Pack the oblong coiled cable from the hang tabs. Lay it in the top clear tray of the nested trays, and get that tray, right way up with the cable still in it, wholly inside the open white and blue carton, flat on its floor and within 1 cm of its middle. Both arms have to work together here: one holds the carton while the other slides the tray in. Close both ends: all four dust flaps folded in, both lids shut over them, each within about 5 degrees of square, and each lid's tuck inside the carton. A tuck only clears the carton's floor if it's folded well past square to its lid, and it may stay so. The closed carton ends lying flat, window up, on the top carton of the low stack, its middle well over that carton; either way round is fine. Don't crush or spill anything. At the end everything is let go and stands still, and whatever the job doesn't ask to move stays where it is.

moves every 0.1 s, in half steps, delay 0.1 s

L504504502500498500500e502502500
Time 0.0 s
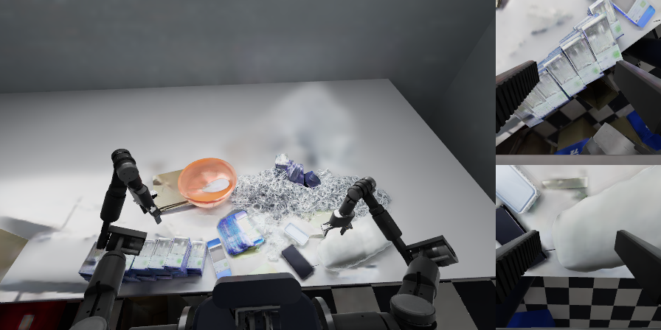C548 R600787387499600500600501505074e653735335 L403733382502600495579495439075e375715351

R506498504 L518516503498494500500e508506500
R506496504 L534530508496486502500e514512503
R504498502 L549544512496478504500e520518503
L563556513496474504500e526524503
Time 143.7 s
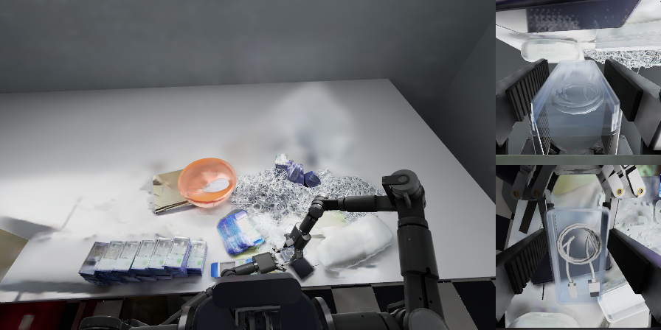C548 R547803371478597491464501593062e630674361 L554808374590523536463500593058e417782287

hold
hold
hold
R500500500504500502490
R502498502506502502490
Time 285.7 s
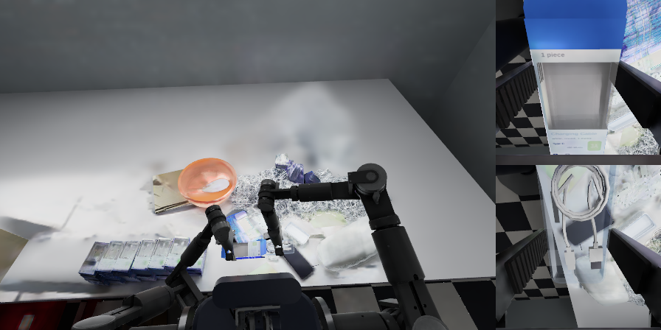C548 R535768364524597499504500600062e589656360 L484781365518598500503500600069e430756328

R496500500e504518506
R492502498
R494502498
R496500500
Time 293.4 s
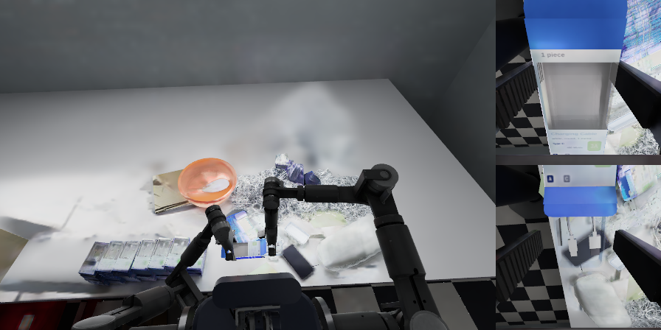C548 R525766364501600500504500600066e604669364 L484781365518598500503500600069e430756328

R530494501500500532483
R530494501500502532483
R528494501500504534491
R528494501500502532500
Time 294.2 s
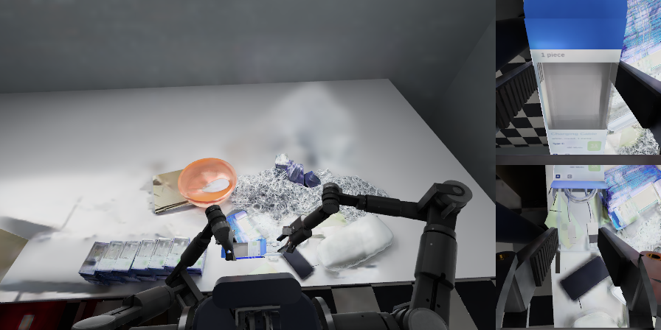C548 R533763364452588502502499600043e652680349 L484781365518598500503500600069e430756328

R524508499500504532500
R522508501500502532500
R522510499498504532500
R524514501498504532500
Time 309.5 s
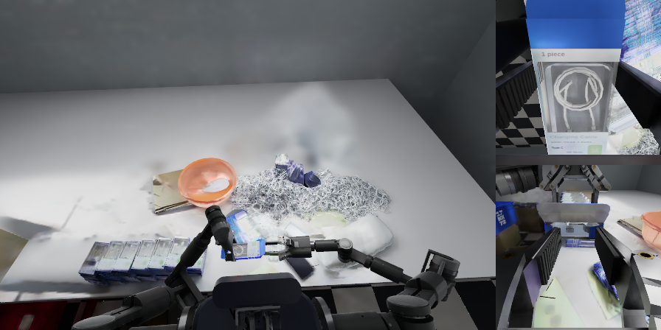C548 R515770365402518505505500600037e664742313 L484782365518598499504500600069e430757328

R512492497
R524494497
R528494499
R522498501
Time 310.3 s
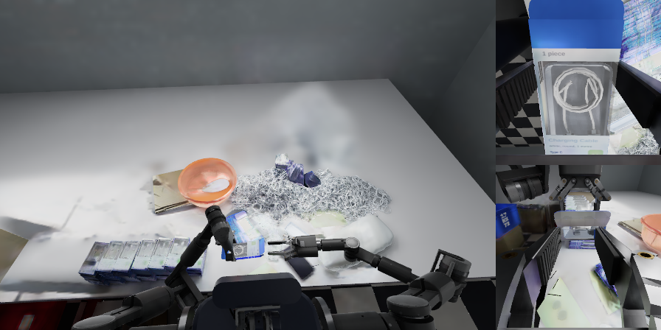C548 R520764363402517504504500600037e669737312 L484782365518598499503500600069e430757328

R490476502
R488474501
R490478502
R484488501
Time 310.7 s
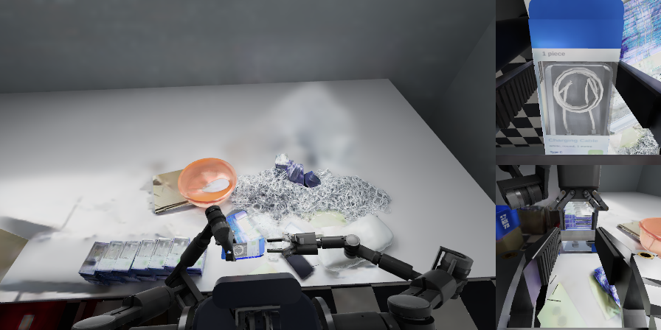C548 R519759363402517505505500600037e669736314 L484782365518598499503500600069e430757328

R476496503
R470496503
R478496501
R494508500
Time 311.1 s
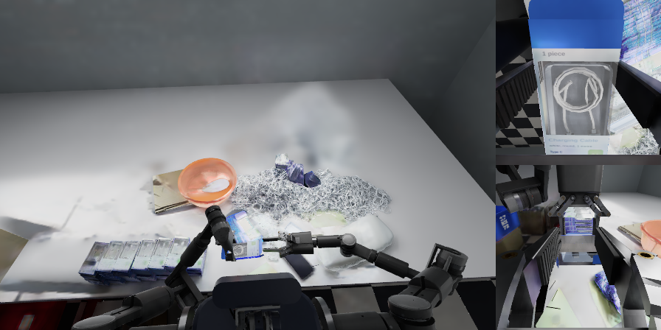C548 R514758363402517504504500600037e667736317 L484782365518598499503500600069e430757328

R508522500
R508520500
R512520501
R516522501
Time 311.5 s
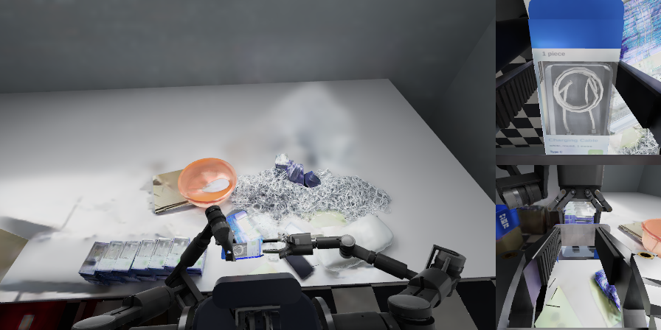C548 R515762363402517504504499600037e666738315 L484782365518598499503500600069e430757328

R514518501
R516510501
R520506499
R522506501
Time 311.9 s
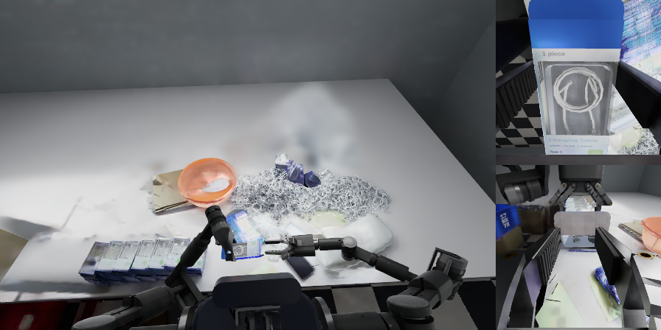C548 R518764363402517504504500600037e668738313 L484782365518598499503500600069e430757328

R522508501
R512514503
R504520502
R490516502
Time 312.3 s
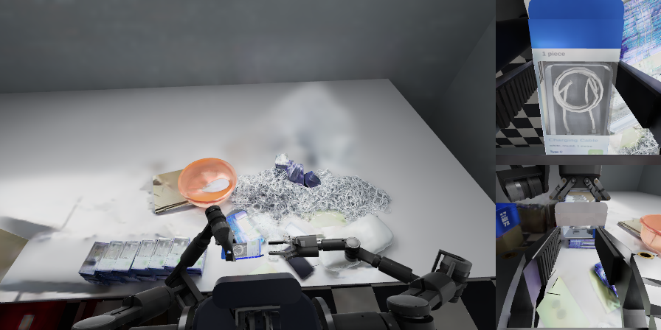C548 R521767363402517504504499600037e668738312 L484782365518598499503500600069e430757328

R478512501
R482504501
R482504501
R478508503
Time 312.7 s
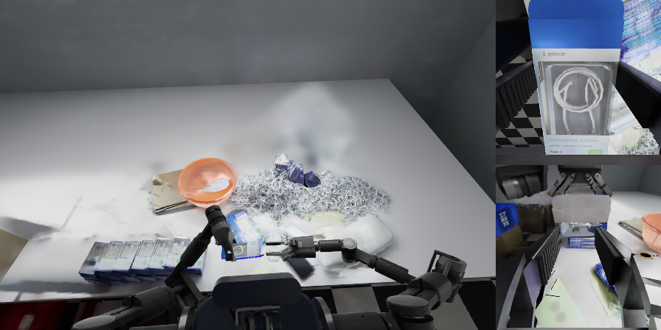C548 R517768363402517504504500600037e666741312 L484782365518598499503500600069e430757328

R478508501
R488504499
R494500500
R506496500
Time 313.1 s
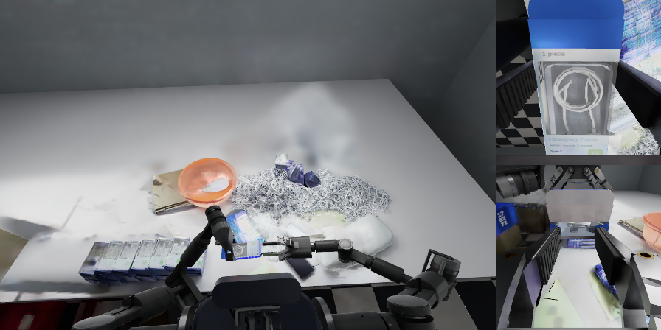C548 R515770364402517505505500600037e664742313 L484782365518598499503500600069e430757328

R514494499
R512496501
R506488502
R502478500
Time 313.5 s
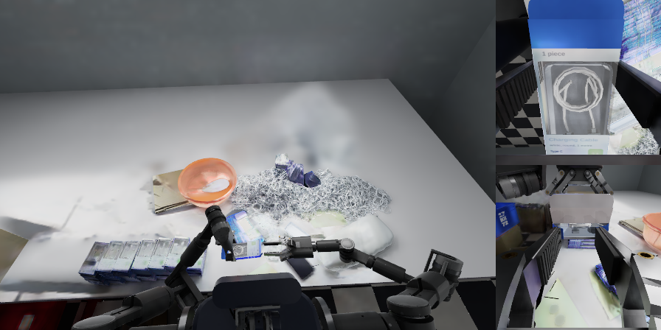C548 R516768363402517504504500600037e666741313 L484782365518598499503500600069e430757328

R504474502
R498474502
R494472502
R492472502
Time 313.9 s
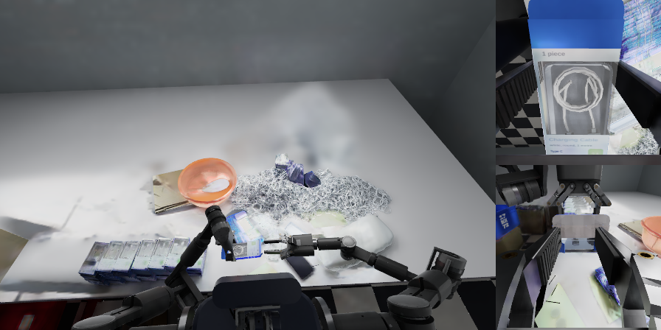C548 R516762363402517504504500600037e667738315 L484782365518598499503500600069e430757328

R496484502
R500496502
hold
hold
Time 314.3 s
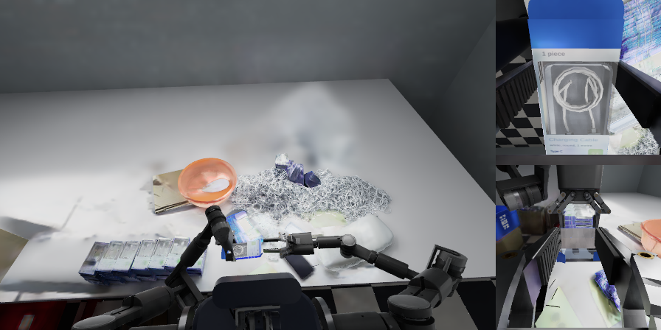C548 R515760363402517504504500600037e667735318 L484782365518598499503500600069e430757328

hold
R496490504500500492500
R494478506499500484500
R494470508503500482500
R490474506504500490500
R484476503
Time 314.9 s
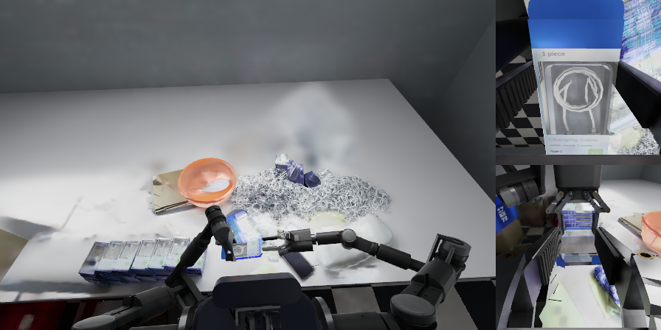C548 R514756365404527505505500600037e667727324 L484782365518598499503500600069e430757328

R478490503
R472502503
R480504499
R484504499
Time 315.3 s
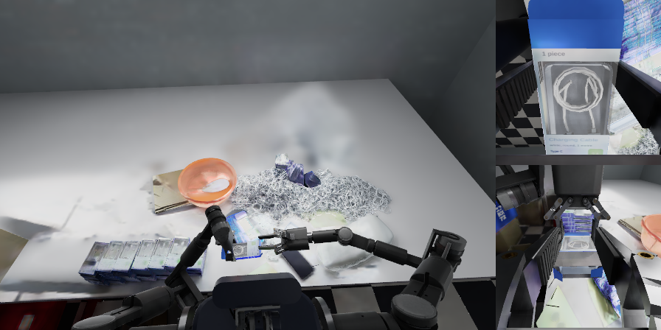C548 R509755364404527504504500600037e665726327 L484782365518598499503500600069e430757328

R484508501e489498516
R494508500e496496508
R506508498
R514508499
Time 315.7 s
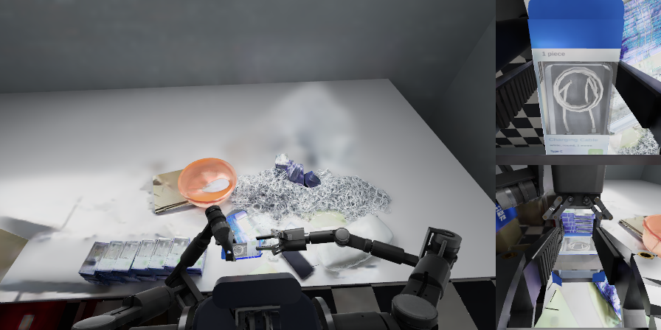C548 R508757364404527504504499600037e664726328 L484782365518598499503500600069e430757328

R518508499
R520510501
R522514501
R522514501
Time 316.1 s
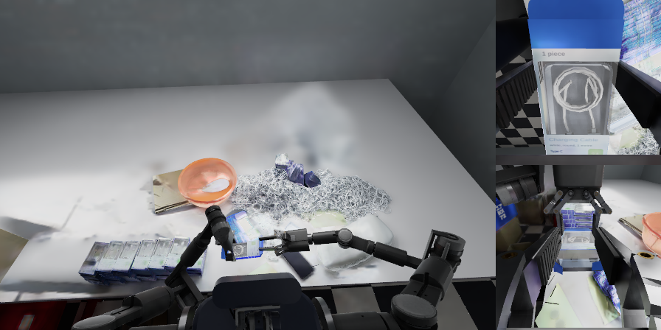C548 R512759364404527504504499600037e666727326 L484782365518598499503500600069e430757328

R520514501
R512508501
R510510498
R512512499
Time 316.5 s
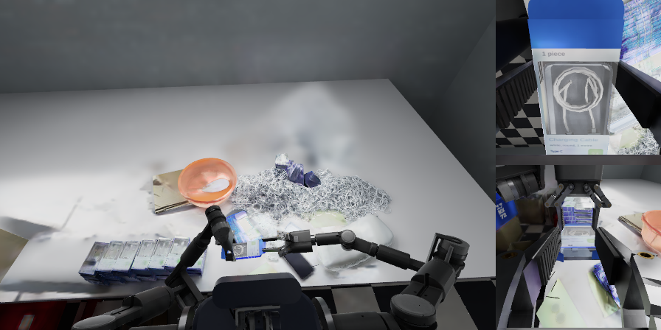C548 R515761364404527504504499600037e668728323 L484782365518598499503500600069e430757328

R508510500
R506508502
R506508500e504492500
R510504498e506490498
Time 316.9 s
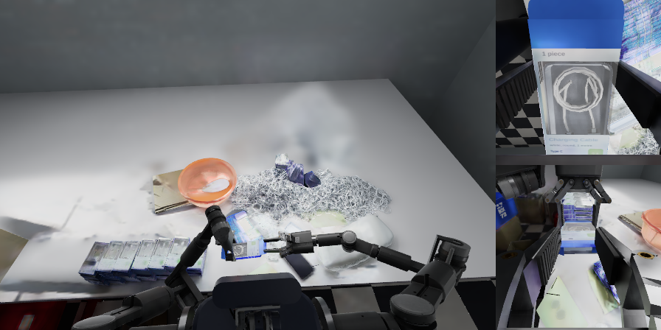C548 R516762364404527504504499600037e669728321 L484782365518598499503500600069e430757328

R512500499
R510498500
R508500500
R510500500
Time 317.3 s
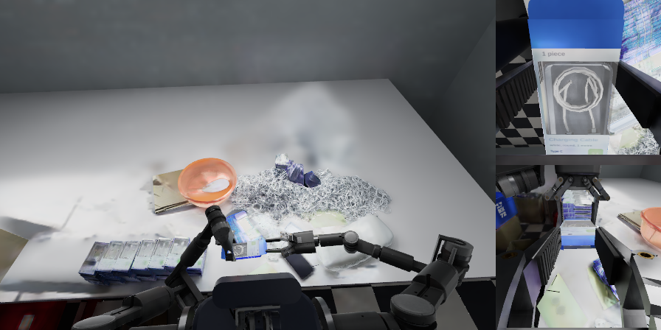C548 R518763364404527505505499600037e670727321 L484782365518598499503500600069e430757328

R510502500
R508502500
R508500498
R508500500
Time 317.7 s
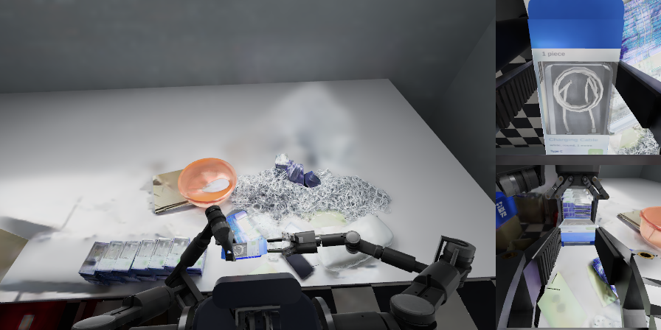C548 R520763364404527505505500600037e671726320 L484782365518598499503500600069e430757328

R504502500
R502502500
R502504500
R504506502
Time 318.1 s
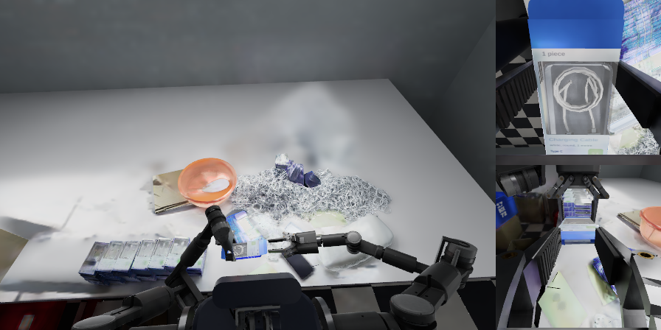C548 R521763364404527505505499600037e671726319 L484782365518598499503500600069e430757328

R504506502e502492504
R502504500e502492506
R502504500
R502506500
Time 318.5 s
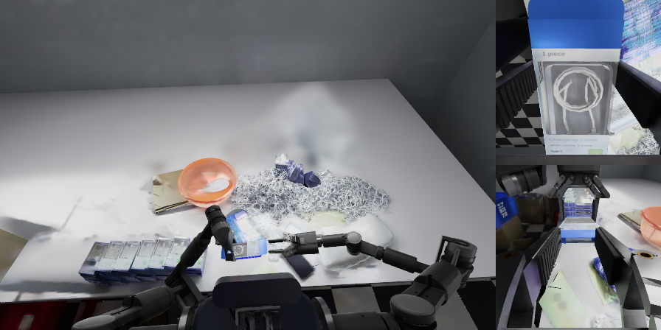C548 R521763364404527504504499600037e672725319 L484782365518598499503500600069e430757328

R502506500
R502506500
R502504500
R502504500
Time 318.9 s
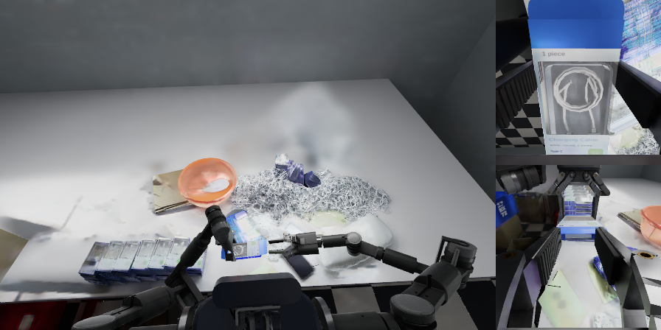C548 R521764364404527504504500600037e672726319 L484782365518598499503500600069e430757328

hold
hold
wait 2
R498502502
R494502502
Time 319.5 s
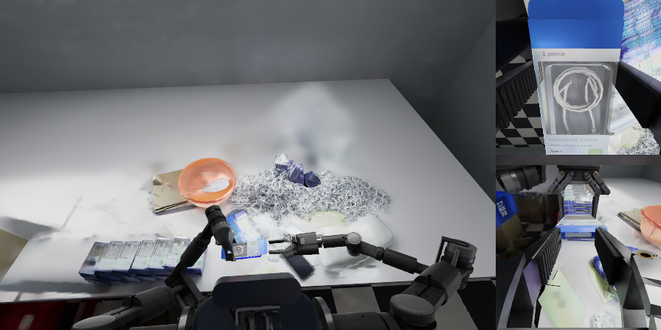C548 R522765364404527505505499600037e671726319 L484782365518598499503500600069e430757328

R492500502
R492500502
R494500502
R494500502
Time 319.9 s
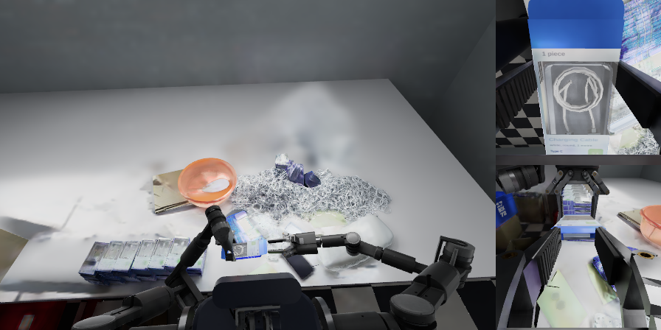C548 R520765364404527505505500600037e671727320 L484782365518598499503500600069e430757328

R494500502
R494500500
R496500500
R496502500
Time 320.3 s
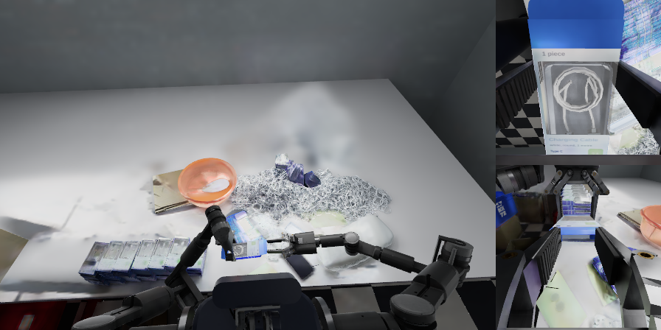C548 R519765364404527505505499600037e670727320 L484782365518598499503500600069e430757328

R494502500
R494502500
R496502500
R496502500
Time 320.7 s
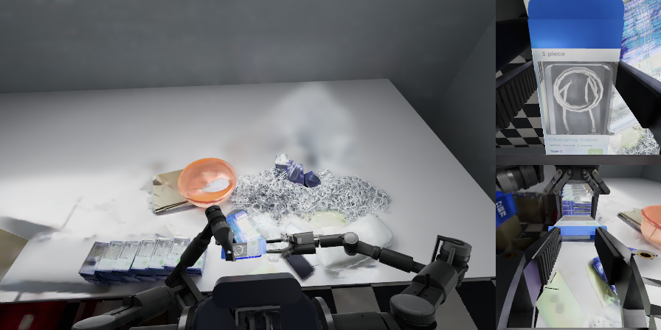C548 R518766365404527505505499600037e669727321 L484782365518598499503500600069e430757328

R494502500
R496500500
hold
hold
